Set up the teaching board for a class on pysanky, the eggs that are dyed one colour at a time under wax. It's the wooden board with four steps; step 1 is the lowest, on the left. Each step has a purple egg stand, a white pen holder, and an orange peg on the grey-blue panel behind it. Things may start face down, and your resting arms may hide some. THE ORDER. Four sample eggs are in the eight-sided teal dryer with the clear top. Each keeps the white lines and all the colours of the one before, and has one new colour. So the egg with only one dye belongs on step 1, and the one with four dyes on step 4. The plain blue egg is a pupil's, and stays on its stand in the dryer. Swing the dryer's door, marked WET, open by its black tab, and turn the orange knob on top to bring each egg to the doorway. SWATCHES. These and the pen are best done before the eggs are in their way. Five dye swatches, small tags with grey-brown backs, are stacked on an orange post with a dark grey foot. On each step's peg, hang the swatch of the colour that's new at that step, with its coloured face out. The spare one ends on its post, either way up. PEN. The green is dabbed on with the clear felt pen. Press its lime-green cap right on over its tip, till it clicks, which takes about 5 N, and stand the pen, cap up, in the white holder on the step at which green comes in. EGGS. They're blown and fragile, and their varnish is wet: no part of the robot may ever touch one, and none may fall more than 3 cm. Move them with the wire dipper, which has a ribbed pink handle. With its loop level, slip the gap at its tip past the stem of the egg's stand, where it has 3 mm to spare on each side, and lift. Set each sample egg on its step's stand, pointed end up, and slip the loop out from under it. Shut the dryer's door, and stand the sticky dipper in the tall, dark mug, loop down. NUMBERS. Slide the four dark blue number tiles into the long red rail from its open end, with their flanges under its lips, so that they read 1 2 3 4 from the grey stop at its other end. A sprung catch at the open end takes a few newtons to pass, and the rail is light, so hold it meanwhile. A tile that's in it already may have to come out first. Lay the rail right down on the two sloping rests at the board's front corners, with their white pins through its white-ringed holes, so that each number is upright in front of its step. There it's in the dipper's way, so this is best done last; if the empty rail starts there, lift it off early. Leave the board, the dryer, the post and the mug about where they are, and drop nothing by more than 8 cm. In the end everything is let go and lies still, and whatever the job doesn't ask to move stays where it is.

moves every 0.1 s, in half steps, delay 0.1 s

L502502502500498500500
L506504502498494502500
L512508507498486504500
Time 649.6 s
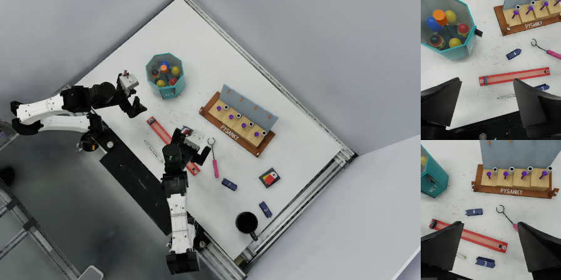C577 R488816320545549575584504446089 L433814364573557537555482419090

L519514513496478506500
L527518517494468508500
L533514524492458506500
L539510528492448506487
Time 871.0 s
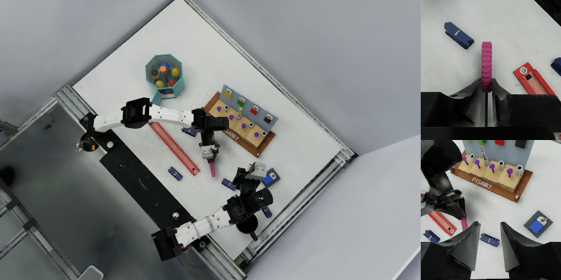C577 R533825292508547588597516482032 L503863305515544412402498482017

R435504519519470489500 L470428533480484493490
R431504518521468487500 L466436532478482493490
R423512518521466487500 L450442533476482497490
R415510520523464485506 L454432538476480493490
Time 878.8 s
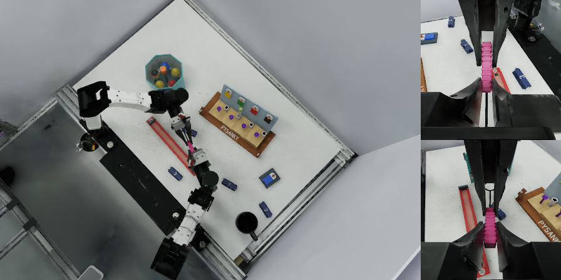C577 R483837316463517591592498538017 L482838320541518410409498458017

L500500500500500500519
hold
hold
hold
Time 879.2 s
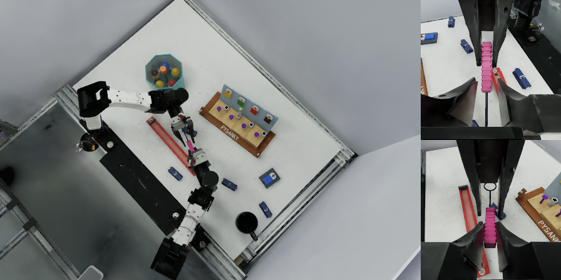C577 R483837316463517591592498538017 L482838320541518410409498458036

hold
L498500504
L496498508
L491496518
L487494527
L480490541498496502500
L472486547498496504500
L463478550496492508500
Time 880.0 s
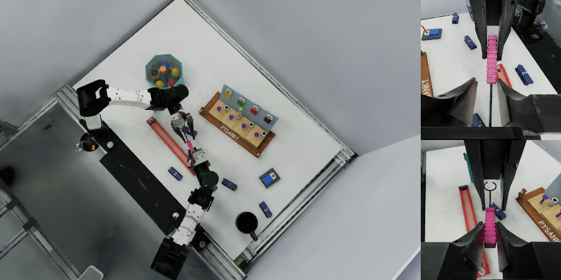C577 R482837316463517591592498538017 L482838325544519412411497455036

L459468550495488510500
L459456548495480512500
L460456546495474516500
R496500504 L462466544495466524500
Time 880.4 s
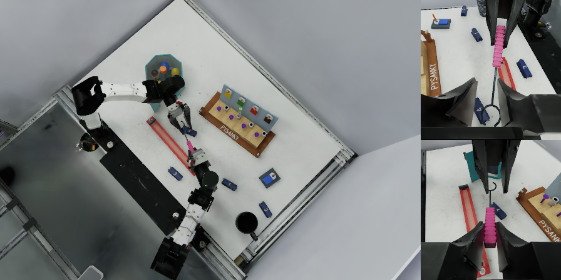C577 R482837315463517591592499538017 L479835335551521416415493447036

R492500508498502500490 L462484544492458534500
R481504521498508500490 L466494546492454540500
R470510535496512500490 L465498548490450542500
R459514552494520500490 L467500548490450540500
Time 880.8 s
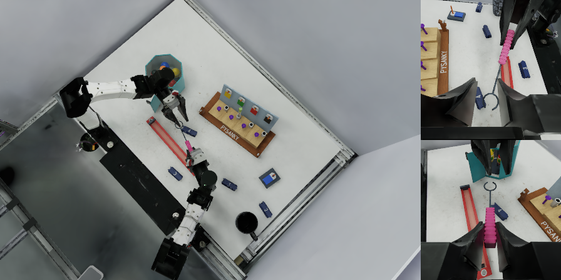C577 R480837316462517591592498539017 L476830343563525427427486433036

R459522564492530500490 L468502546490452538500
R475520559492532500490 L470508535492462532500
R483510565496536498490 L472510533492464532500
R488500575500540498490 L472510535492462532500
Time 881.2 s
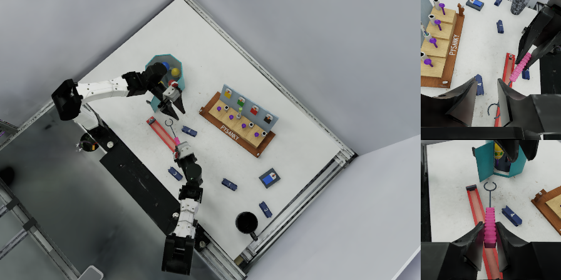C577 R468843322464524590593500537017 L474829350573533440445476420036

R486492579502538496490 L474504535493464528500
R475486589504534498490 L472496541495460528506
R481480595508536498490 L472490547495456528506
R489480596510532499490 L473486553494450530507
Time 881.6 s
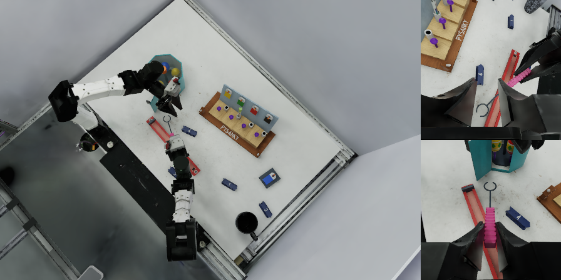C577 R462849329474531591596499528017 L471831355577542452463468413039

R493484592510528501490 L473482557494448530500
R504482580512522501490 L473484559496446530500
R506478574514518501490 L471488559496446532500
R503476562514512503490 L469492558496446532500
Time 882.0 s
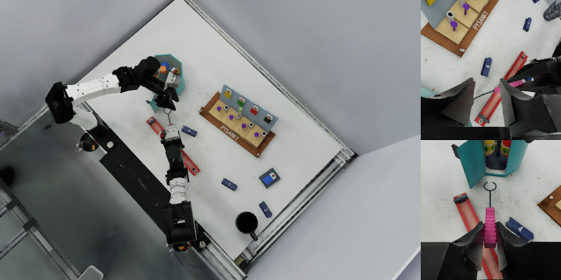C577 R459852339482533593598498520017 L469829364580552469488463408044

R499474556514510503490 L469492558494446532500
R498472546512508503490 L467494560494444532506
R498470542512508503490 L467496560494444532506
R498470534512506503490 L467500560496444534507
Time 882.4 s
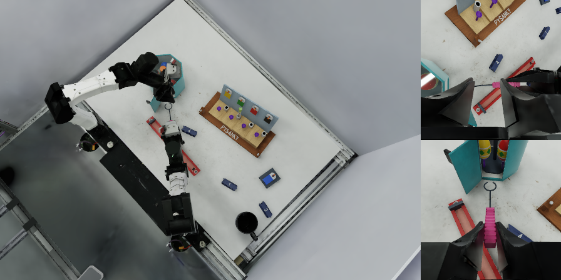C577 R459853344484532593598497518017 L466828372577563487515462409047

R498470530512506503490 L465506560494444534500
R499472526510506503490 L465512560494444536500
R499472524510506503490 L463518560492442536500
R499472524510506503490 L463516560494442536500
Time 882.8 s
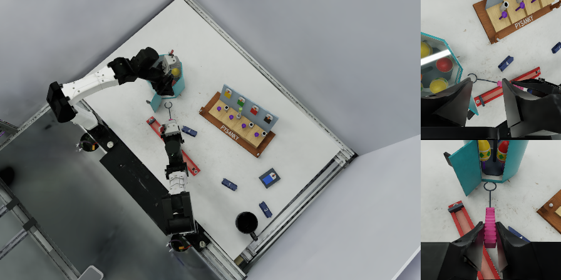C577 R459853345484531594598497518017 L463826380569573504541465416051

R499472524510506503490 L463514560494442536500
R499476522508506500490 L461514560494442536500
R501484514506504500490 L459514560496442536500
R502494506 L457516558496442536500
